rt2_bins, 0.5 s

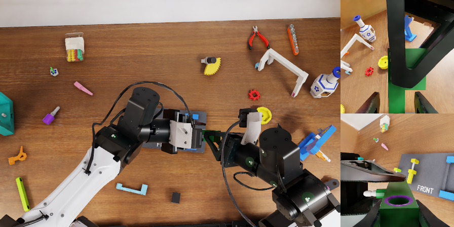R 226 -79 250, 61 62 -49, 18 -71 -68, 28. L 244 -53 232, 7 -91 -41, -93 9 -36, 34. Camera 33 35 906, 36 -2 -93, -4 -100 1

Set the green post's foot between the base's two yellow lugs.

0 128 128 128 128 128 128 217 126 143 136 128 128 128 160
